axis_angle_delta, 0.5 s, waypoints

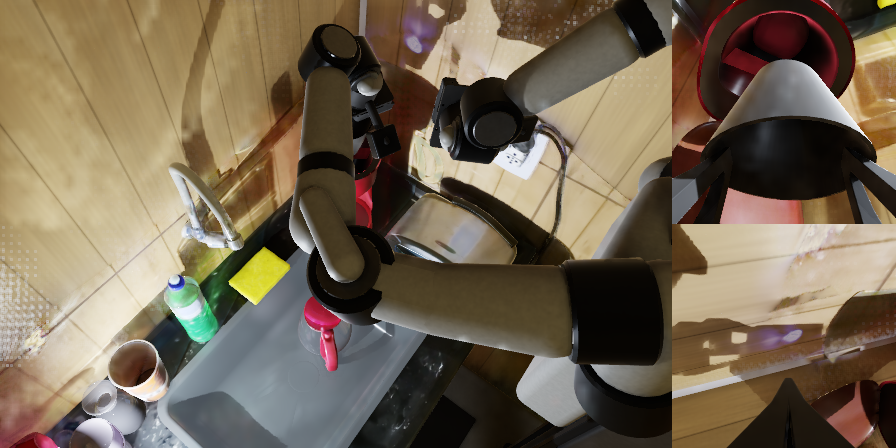R 353 -156 519, 55 -80 -25, -7 25 -96, 0. L 491 -60 448, 34 -14 -93, 38 93 0, 70. Camera 114 440 1064, 35 -43 -83, -78 -62 0

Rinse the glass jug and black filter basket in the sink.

right position: 0.0 0.0 0.0; rotation: -0.59 0.35 0.73 0.1
left position: 0.5 -0.6 -5.8; rotation: 0.06 1.00 -0.03 2.6; gripper: 8.5
